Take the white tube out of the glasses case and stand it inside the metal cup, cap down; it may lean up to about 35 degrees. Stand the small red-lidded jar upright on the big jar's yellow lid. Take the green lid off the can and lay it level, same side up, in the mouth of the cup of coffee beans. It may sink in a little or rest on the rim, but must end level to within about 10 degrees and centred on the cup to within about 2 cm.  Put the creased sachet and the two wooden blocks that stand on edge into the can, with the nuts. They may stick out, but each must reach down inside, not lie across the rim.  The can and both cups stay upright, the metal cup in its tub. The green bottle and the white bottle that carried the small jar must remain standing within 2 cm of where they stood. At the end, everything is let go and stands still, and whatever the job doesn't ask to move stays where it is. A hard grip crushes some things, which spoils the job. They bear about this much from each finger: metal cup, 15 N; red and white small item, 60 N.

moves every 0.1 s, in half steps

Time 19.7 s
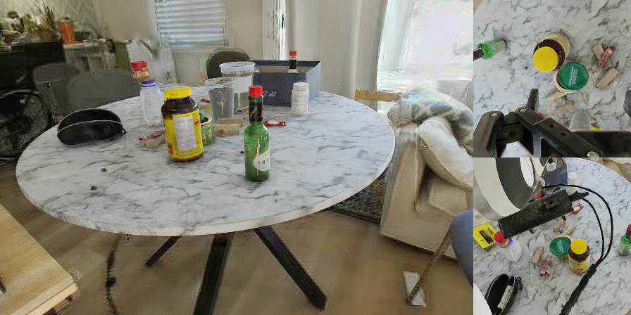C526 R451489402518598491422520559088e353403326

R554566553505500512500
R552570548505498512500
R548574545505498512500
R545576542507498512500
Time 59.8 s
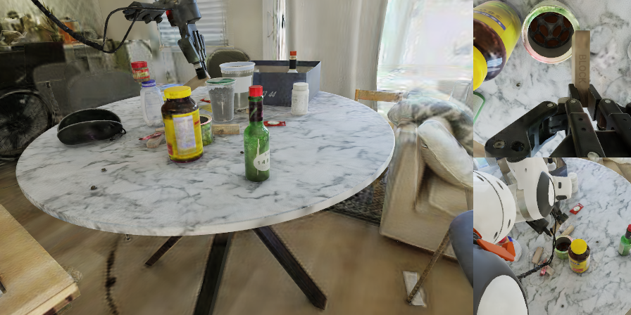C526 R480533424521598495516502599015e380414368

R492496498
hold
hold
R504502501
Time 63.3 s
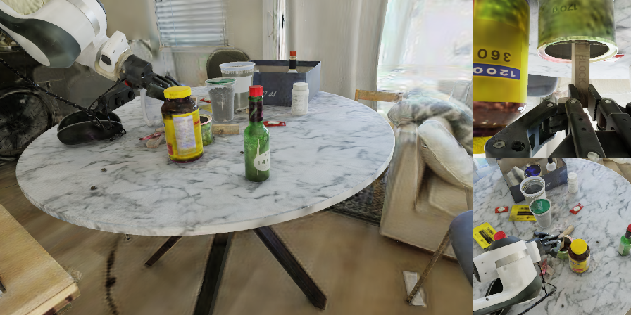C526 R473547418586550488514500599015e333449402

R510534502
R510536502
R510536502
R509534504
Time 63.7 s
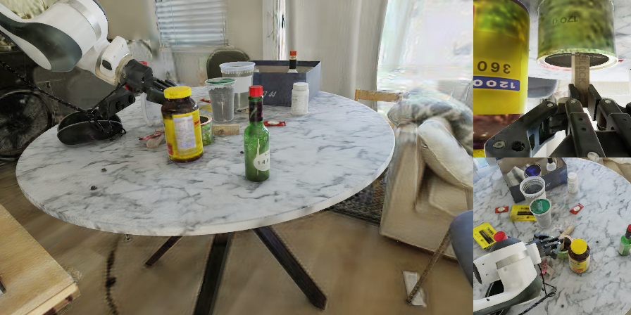C526 R472549418586550488514500599015e333452403

R510528502
R510524502
R512520503
R512518503
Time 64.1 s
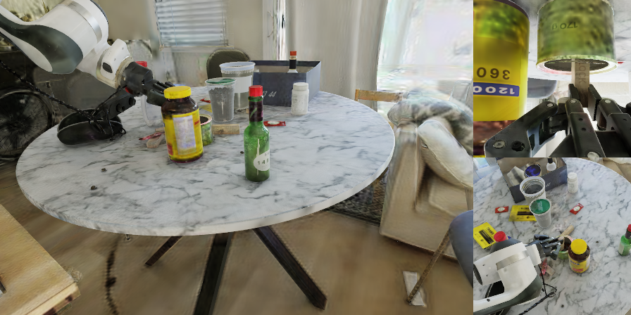C526 R472550418586550488514500599015e333453404

R512518503
R510518501
R510516501
R508510500
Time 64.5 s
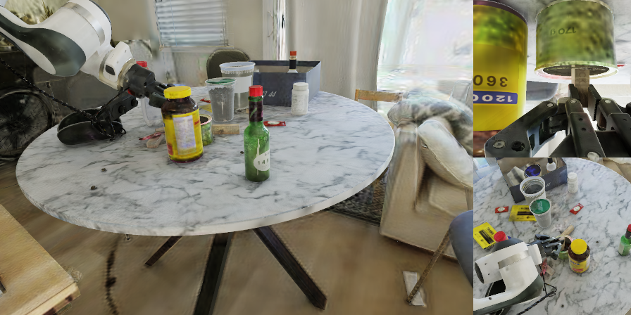C526 R473552418585551488515499599015e334453404

R504504501
hold
hold
hold
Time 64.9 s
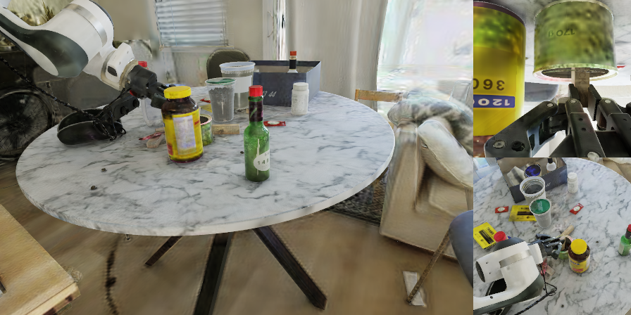C526 R474553418585551488515499599015e335454405

hold
hold
hold
hold
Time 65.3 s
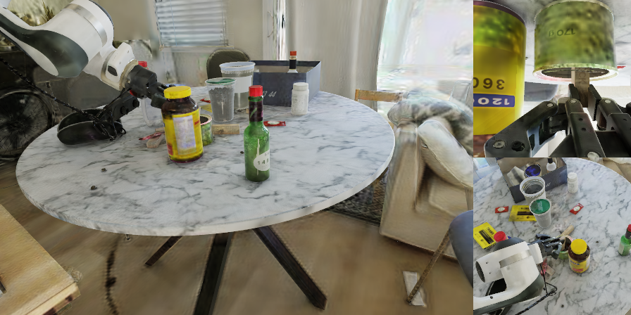C526 R474553418585551488515500599015e335454405

hold
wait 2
R496498499500500500526
R496496499500500500526
R494488499500500500526
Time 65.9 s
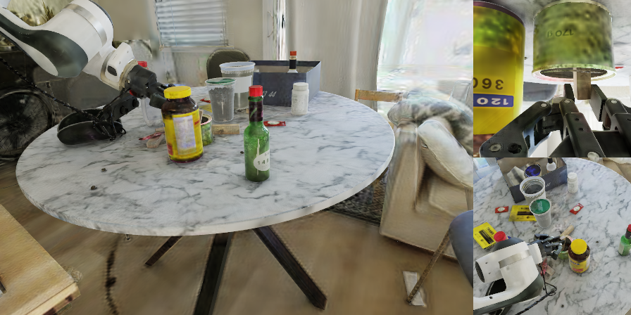C526 R473553418585551488514500599028e335454405

R492478498500500500516
R486460497500500500507
R480444497
R474424497501504513500
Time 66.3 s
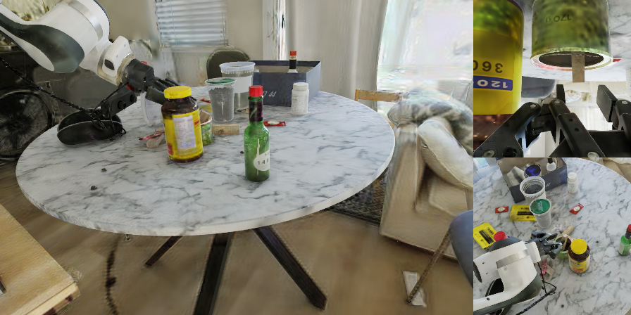C526 R473548419586550489513500599040e334450402

R468410498504506526500
R468406498506508541500
R469410494510508556500e658250287
R471422501518508569500
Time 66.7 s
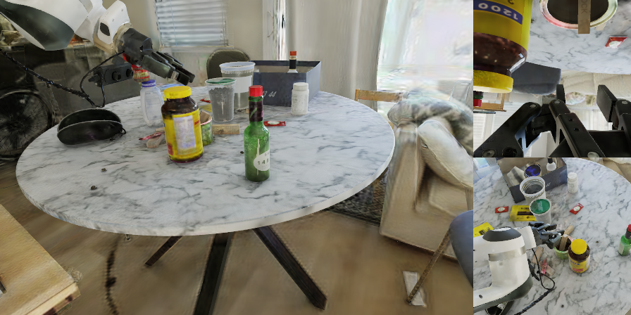C526 R474532417582555483516506599040e340429389

R469434517524508576500
R475446533531508582500
R486450546536506586500
R507456551539506582500
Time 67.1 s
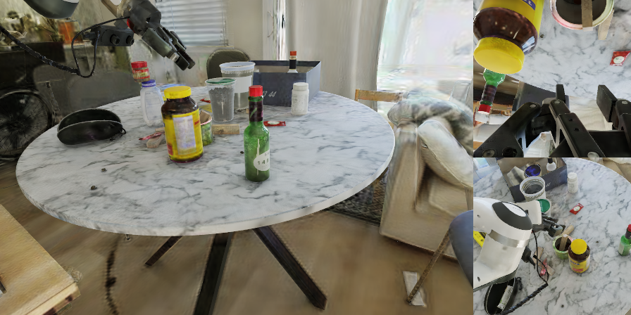C526 R474525418560578482520507598040e359411369

R534454544534504575500
R552468532525502562500
R559488528515502553500
R558514525508502550500
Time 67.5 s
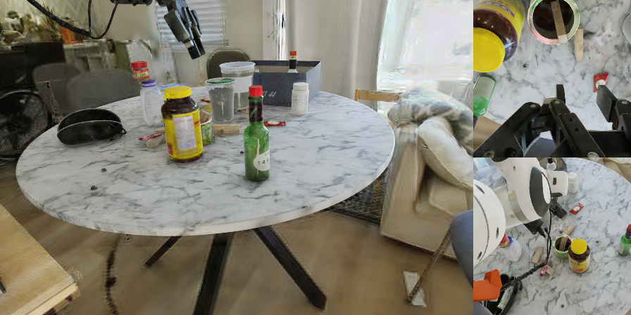C526 R480520421528596497521497598040e373410362

R561534522502504548500
R563554520500504548500
R565566519500504548500
R563574518502504550500
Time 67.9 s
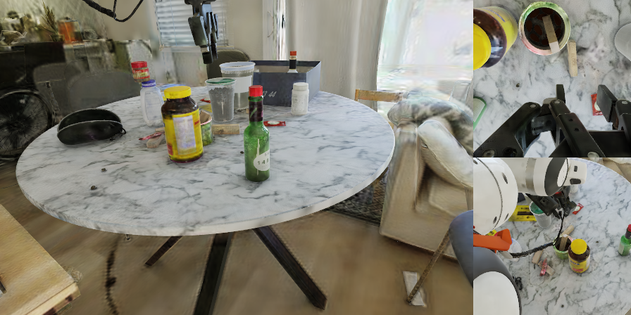C526 R486525423503600503523496597040e383418372

R561580518502504550500
R560584517504504550500
R556590516504504550500
R552596515504504550500
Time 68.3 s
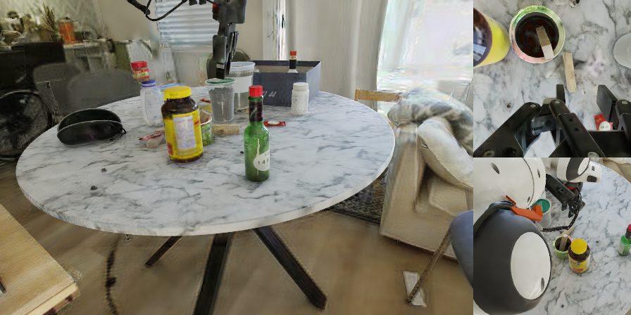C526 R492534425478597509525497597040e399431379

R548594514502504548500
R541582510500504539500
R535574509499504529500
R527564507496502522500
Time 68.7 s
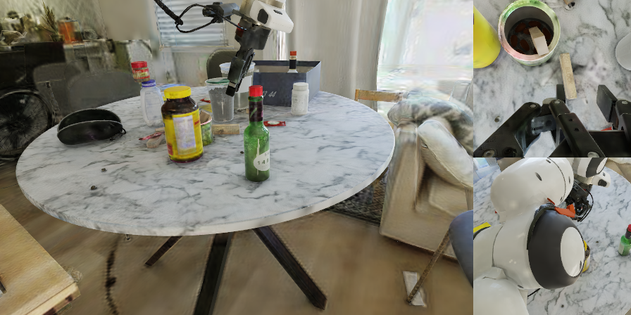C526 R497544426461591514526497596040e415447379

R521554507496502517500
R517548506495502513500
R514542502493504511500
R511538499493506511500
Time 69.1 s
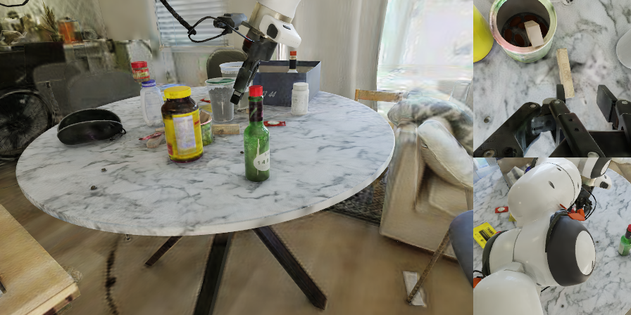C526 R499549427457589514525497597040e420455378

R509536498493506511500
R509536498493508513500
R507536496493508513500
R507532496491508510500
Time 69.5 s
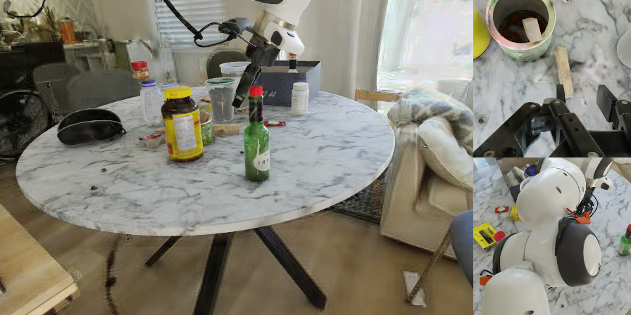C526 R500552428454587515524496597040e423461377

R505528495492508508500
R503522495490508506500
R499518496490510506500
R499516496490510506500
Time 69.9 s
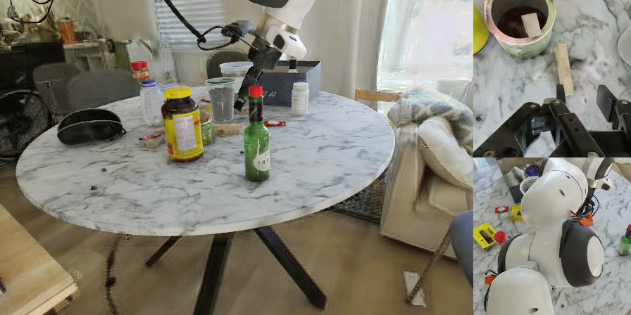C526 R500553428453587515524496597040e425464376

R498516493490510506500
R500514494493508504500
R501510494493506502500
R503504497
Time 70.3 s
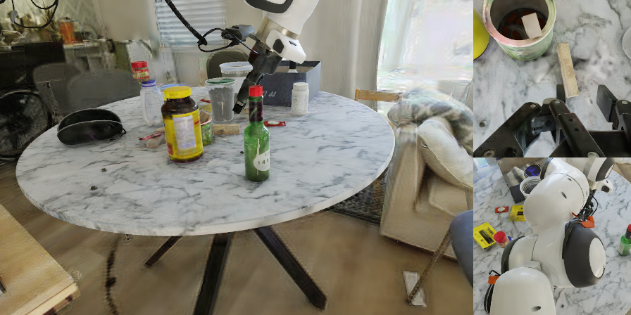C526 R500555427452586514527500596040e425466376

hold
hold
hold
hold
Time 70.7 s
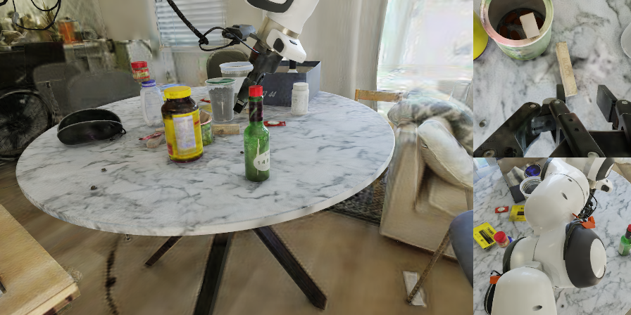C526 R500555427452587514528500596040e426467376

R499500496
R499500496
R499500496
hold
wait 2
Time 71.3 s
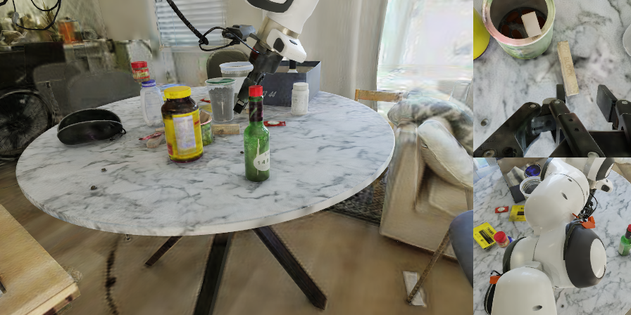C526 R500555427452587513528501596040e426467376

hold
R494522500
R491540502
R491544502
R493552502
R495550503
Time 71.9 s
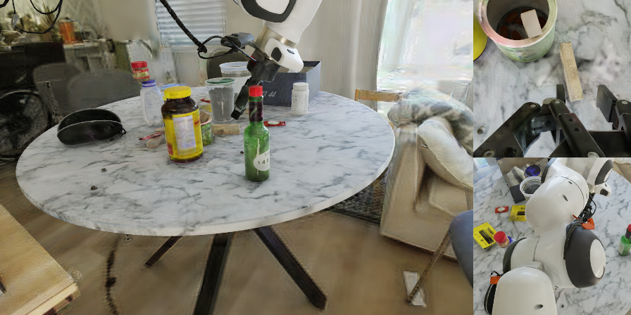C526 R498560427450586513528502596040e426468376

R495546503
R497540503
R497534503
R499526504
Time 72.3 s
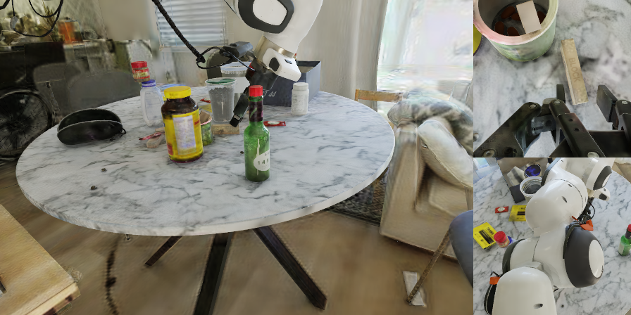C526 R497565427450586513529503596040e426469377

R499524504
R501526504
R499528504
R499528504
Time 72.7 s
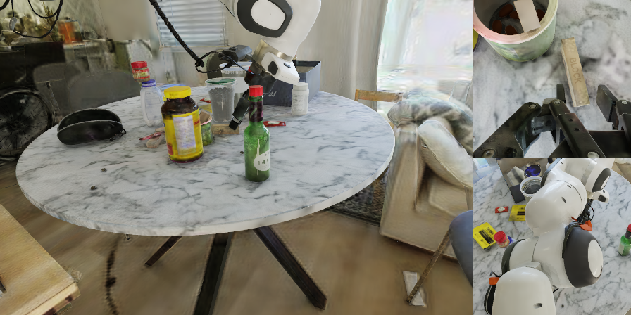C526 R497567427450586513529503596040e425470377

R501522502
R503518503
R503512503
R505512503503498495500
R503512503503498495500
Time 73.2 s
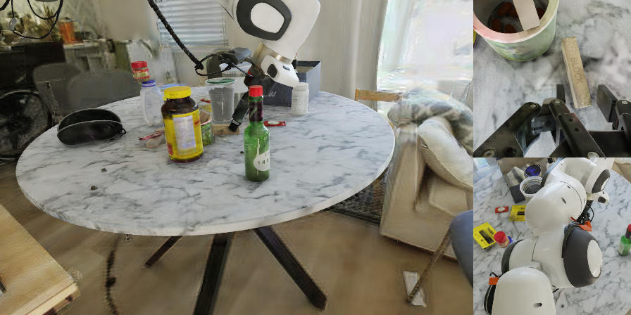C526 R497568427450586512528503596040e425470377

R503512503
R501508502
R500504502
hold
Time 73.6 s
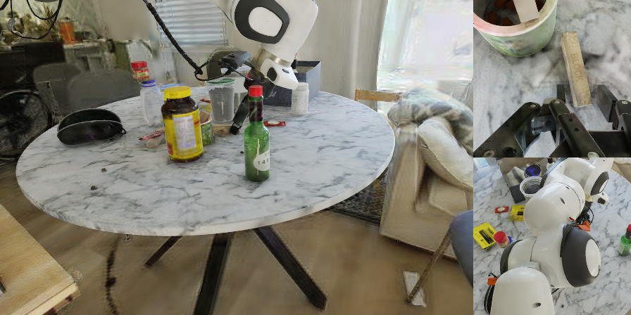C526 R497570428452587512527501596040e425470378

R500494500
R500492502
R500492502
R500492502
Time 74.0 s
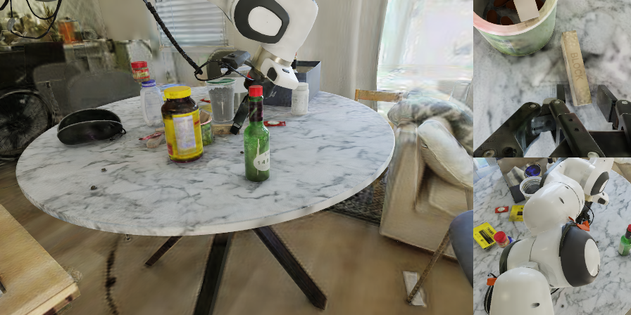C526 R497570428452587513528501596040e425469378

R498494501
hold
hold
hold
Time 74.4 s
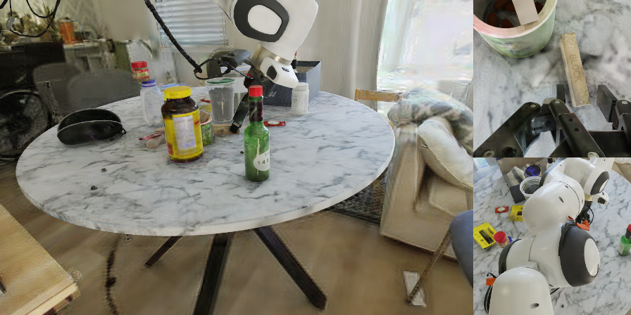C526 R497569428452587513528501596040e425469378

hold
hold
hold
R500500500500500502460
R500500500500500502460
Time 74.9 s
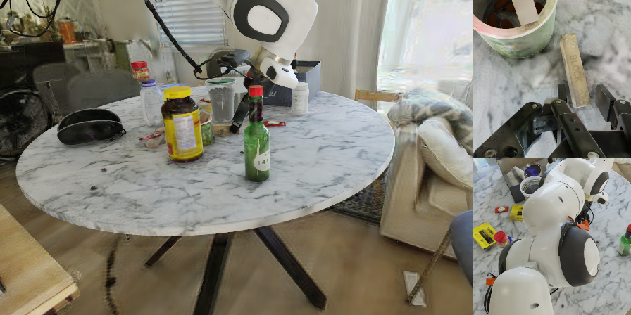C526 R497569428452587513528501596037e424469378

R500500500500500502463
R500500500500500502473
R500500500500500502482
R500500500500500502486
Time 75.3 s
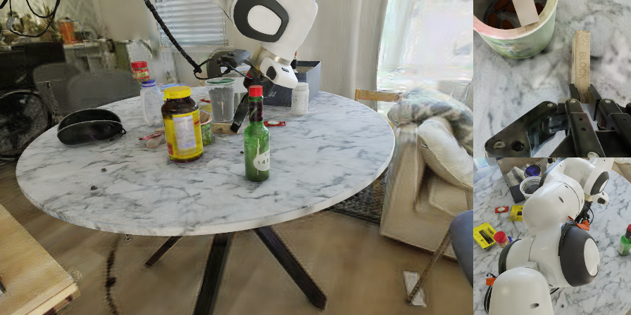C526 R496569428452587513528501596015e425469378

R502500500500500500486
R504502501500500500486
R504502501
R504502499
R504502499
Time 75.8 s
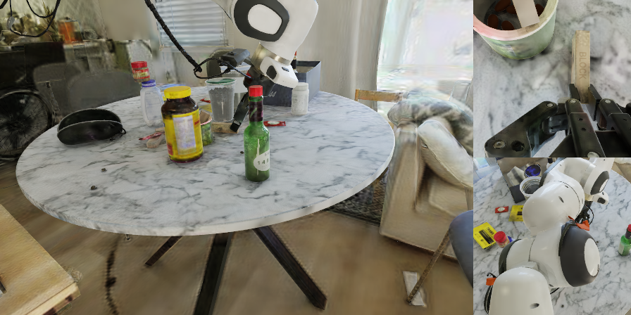C526 R497569428452587513528501596015e425469378

R502504499
R504494499
R506484500
R511464499
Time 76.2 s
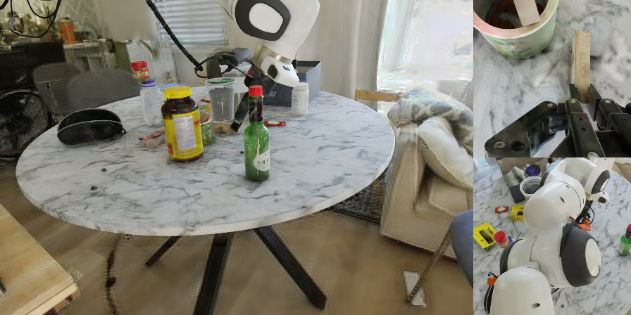C526 R497568428452586513527500596015e425469378

R513450497
R516424494495498486490
R519404490490498475490
R509386488487494464490
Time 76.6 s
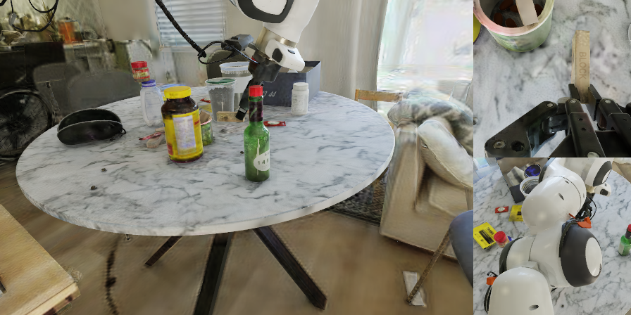C526 R502559428457589513527499596015e423464378

R496378484485492455490
R472382480484492450490
R453390474486490451490
R428404467487490453490
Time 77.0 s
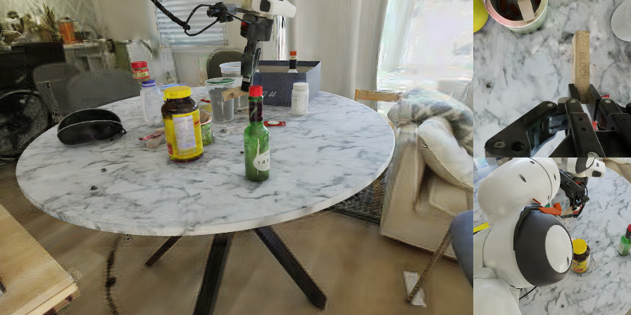C526 R505541429481598504523500597015e409446383

R410416463489490454490
R392436462491490456490
R381454463493492463490
R382470468495492470490
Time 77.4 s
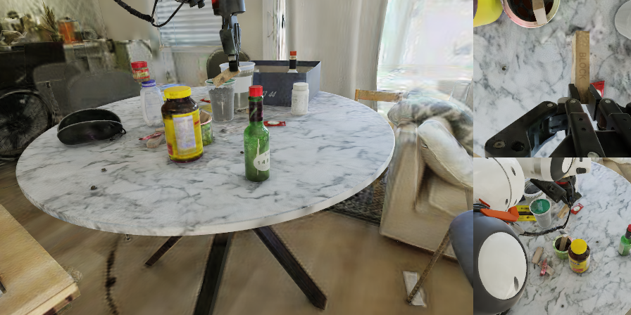C526 R498529428505600497519502598015e390428382

R390494470499492479490
R406510472500494484490
R420518473501494488490
R432518476501494490490e465452444
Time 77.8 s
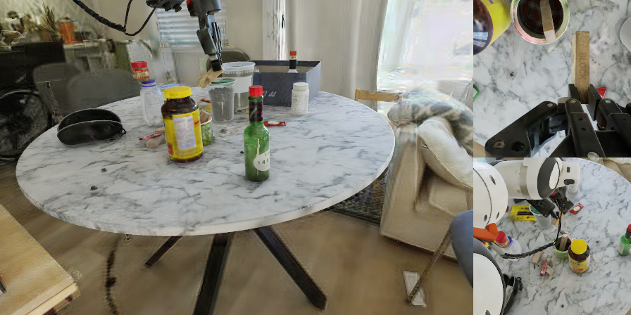C526 R489529426515599496518502598015e381420378

R439514480502494492490e474458448
R444510484501494494490
R447508489503494495490
R447508490501494494490
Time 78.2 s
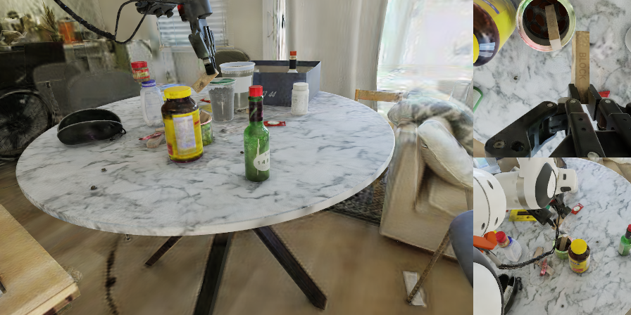C526 R485531425518598495518502598015e378417375

R449508491501494494490
R453508492501494496490
R459506492503494497490
R465504491502494499490
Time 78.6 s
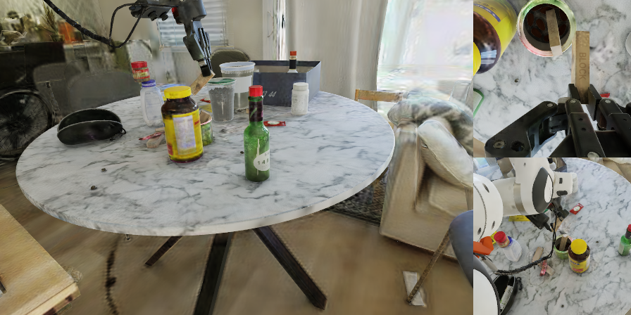C526 R483532425520598495517502598015e377416374

R469502490502494499490
R469502490
R469502492
R469504492
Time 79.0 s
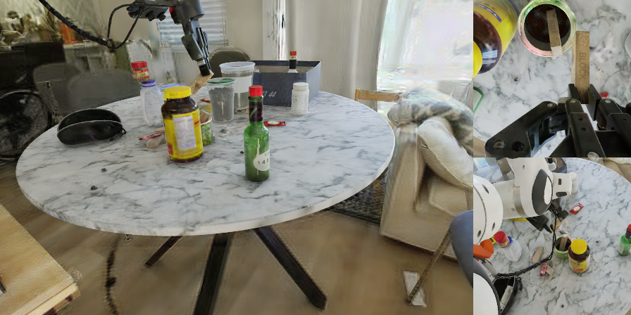C526 R482531425522598495516501599015e376415373

R473504491
R484504490
R494504492
R501502496
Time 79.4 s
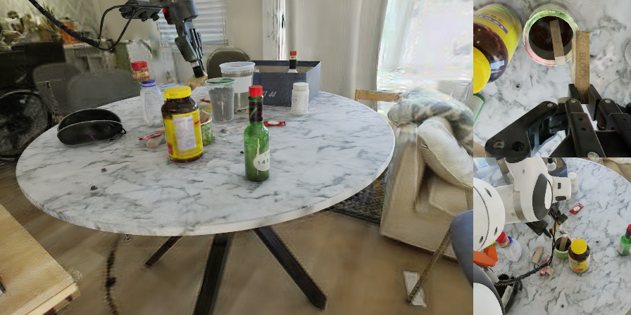C526 R478532423521598497515500599015e375414370

R504502499
R506502501
R506502501
R506502501
R506502501
R506502501
R506502501
R506502501
R506502501
R501500490498502485490
R493500478495504470490
